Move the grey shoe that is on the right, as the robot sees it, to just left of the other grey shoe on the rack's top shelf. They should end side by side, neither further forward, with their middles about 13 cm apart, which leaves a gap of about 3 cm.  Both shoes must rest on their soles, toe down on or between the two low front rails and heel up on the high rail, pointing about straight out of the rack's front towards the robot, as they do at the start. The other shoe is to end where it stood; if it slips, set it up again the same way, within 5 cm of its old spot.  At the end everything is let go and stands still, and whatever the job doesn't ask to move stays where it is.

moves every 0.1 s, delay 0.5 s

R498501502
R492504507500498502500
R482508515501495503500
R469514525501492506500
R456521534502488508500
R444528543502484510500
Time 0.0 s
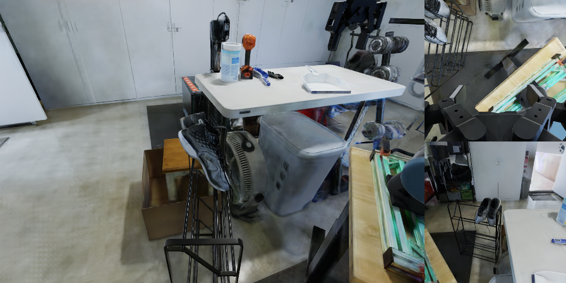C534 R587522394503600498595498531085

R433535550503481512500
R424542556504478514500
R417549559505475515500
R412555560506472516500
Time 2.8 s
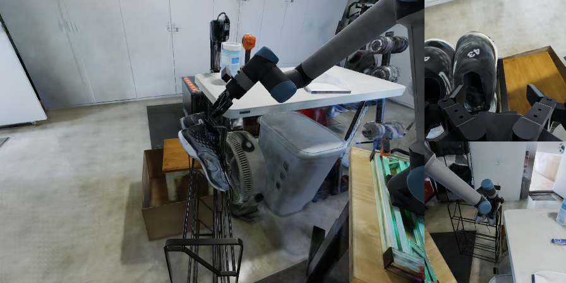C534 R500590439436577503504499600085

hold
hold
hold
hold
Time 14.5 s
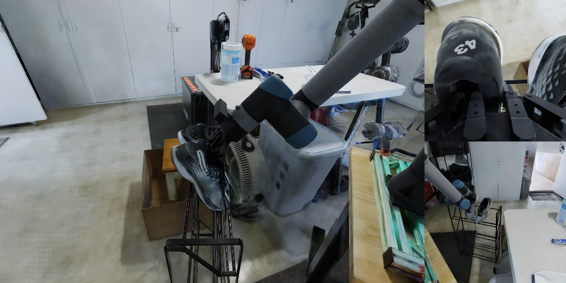C534 R494598376436577502503500600014

R498508500
R498507500
R498507500
R498506501
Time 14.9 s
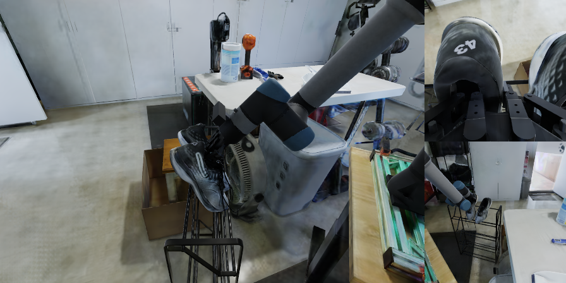C534 R493600377436577502503500600014

R498506501
R498506501
R499506501
R499506501
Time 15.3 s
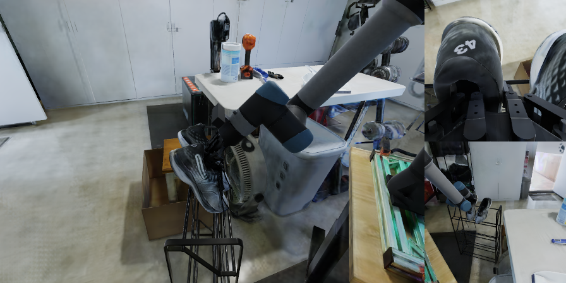C534 R492601376436577502503500600014

R499506500
R499506500
R498506500
R498506501
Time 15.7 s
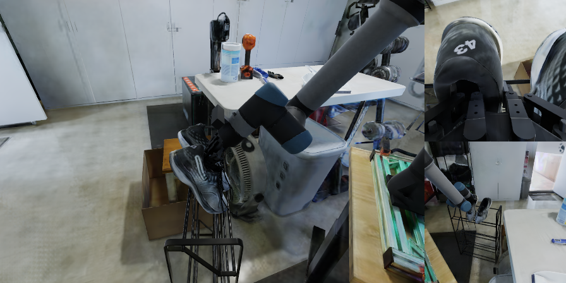C534 R492602377436577502503500600014

R498505501
R499504501
R499503501
R499503500
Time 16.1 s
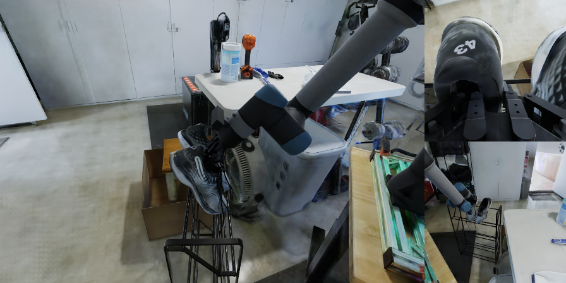C534 R492603377436577502503500600014

R499502500
R500502500
hold
hold
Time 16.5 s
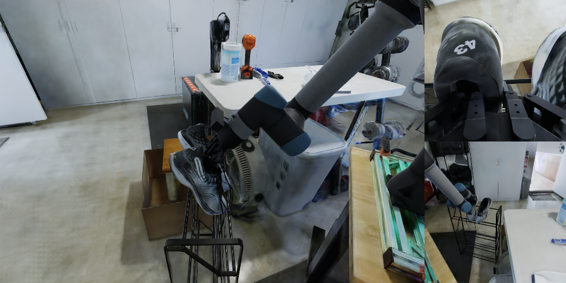C534 R492604377436577502503500600014

hold
R501501500499500500521
R501501500499500500521
R501501500499500500521
R501501500500500500521
R501500500500500500515
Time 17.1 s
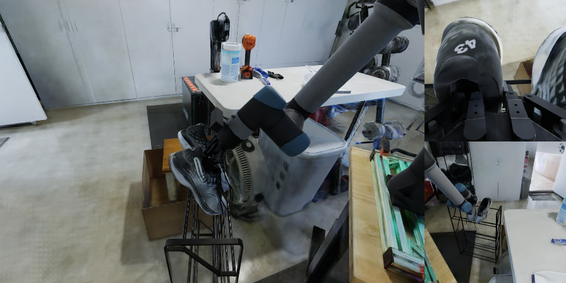C534 R491604377436577502503500600014

hold
hold
hold
hold
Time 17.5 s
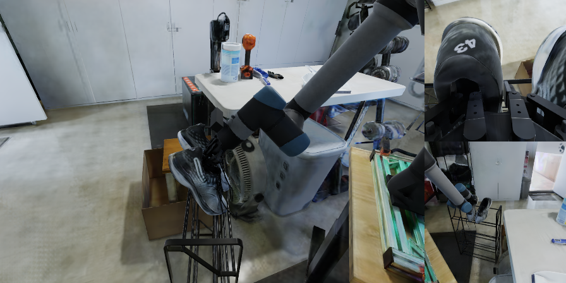C534 R492604377436576502503500600034

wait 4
R503494500
R507490500
R511486500
R514483499
R515483499
R515482499
R515482499
R516481499
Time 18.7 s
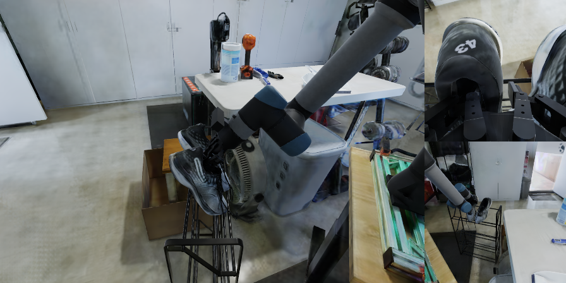C534 R493603377436576502503500600035

R516481498
R516482498
R515482498500500500540
R515481499500500500540
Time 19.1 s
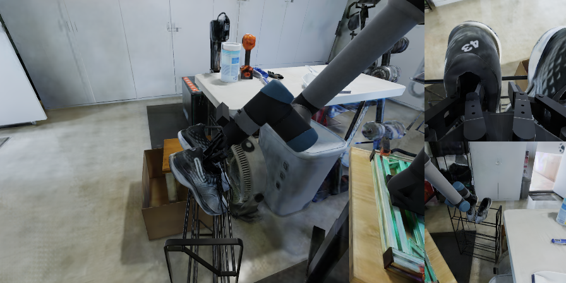C534 R496599377436576502503500600035

R515481499500500500540
R515480499500500499540
R515480499500500499538
R515480499499500499524
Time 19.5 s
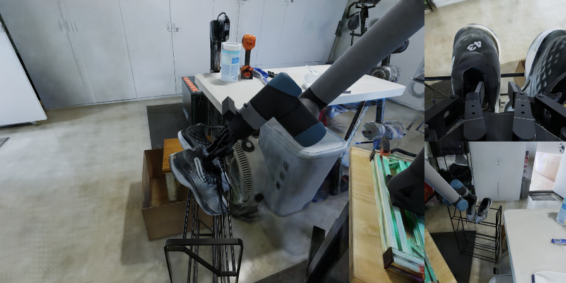C534 R500594377435576502503500600035

R515481498499500500510
R511486499499500500510
R508491499
R505495499
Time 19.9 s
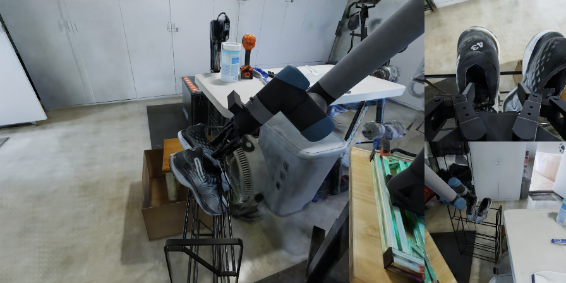C534 R503590377436576502503500600074

R503498499
R501499499
hold
hold
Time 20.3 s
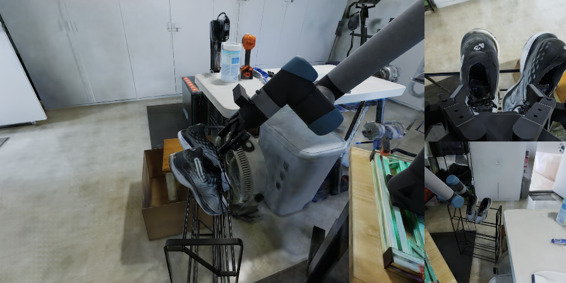C534 R506586376436577502503500600085

hold
hold
hold
hold
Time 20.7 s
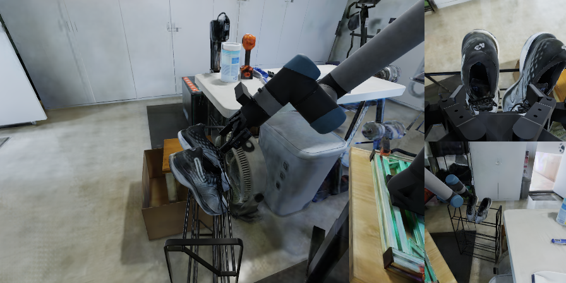C534 R507585376436577502503500600085

hold
hold
hold
hold
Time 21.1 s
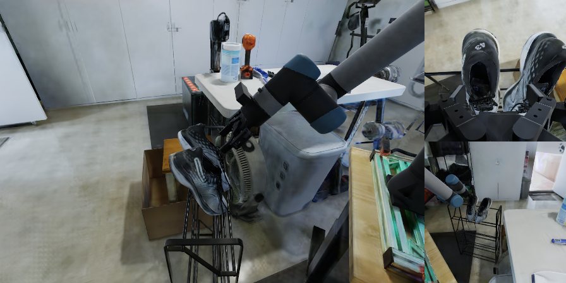C534 R507585376436577502503501600085

hold
hold
hold
hold
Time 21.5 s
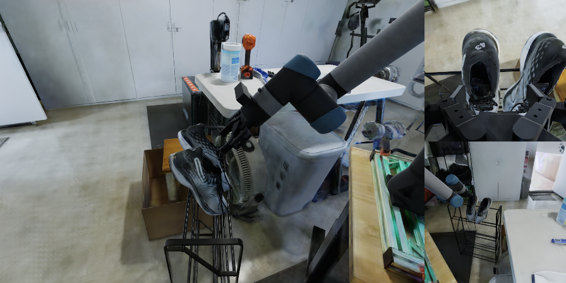C534 R507585376436577502503501600085

done
